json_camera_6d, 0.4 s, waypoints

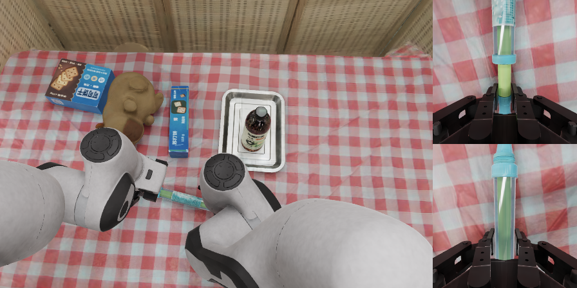R 14 168 842, 0 37 93, -26 90 -36, 25. L -198 114 860, -1 35 94, -26 90 -34, 17. Camera 866, 1 -37 -93
{"right": {"position": [0.014, 0.168, 0.842], "rotation": [0.965, 0.241, -0.101, -0.261, 0.896, -0.360], "gripper": 0.025}, "left": {"position": [-0.198, 0.114, 0.860], "rotation": [0.965, 0.247, -0.086, -0.261, 0.904, -0.337], "gripper": 0.017}}

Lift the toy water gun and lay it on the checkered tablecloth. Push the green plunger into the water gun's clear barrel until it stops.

{"right": {"position": [0.009, 0.166, 0.841], "rotation": [0.965, 0.248, -0.085, -0.262, 0.894, -0.363], "gripper": 0.060}, "left": {"position": [-0.198, 0.115, 0.859], "rotation": [0.965, 0.249, -0.083, -0.262, 0.897, -0.357], "gripper": 0.050}}
